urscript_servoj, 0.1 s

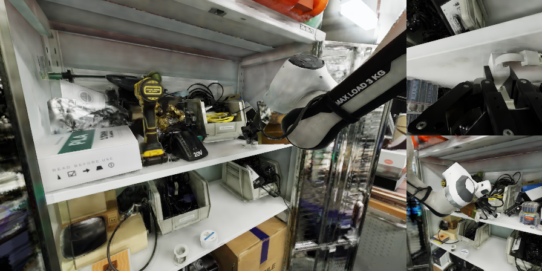R joints 38 12 -45 -120 -27 172 42, 723 -63 338, 67 -24 -70, 34 94 0, 19. Camera 265 396 490, 86 -46 -21, -47 -88 1
servoj([0.6621, 0.2127, -0.7890, -2.0869, -0.4732, 3.0008, 0.7416])
rq_move(200)

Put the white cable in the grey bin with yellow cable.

servoj([0.6455, 0.1718, -0.7676, -2.0855, -0.4539, 2.9631, 0.6941])
rq_move(255)
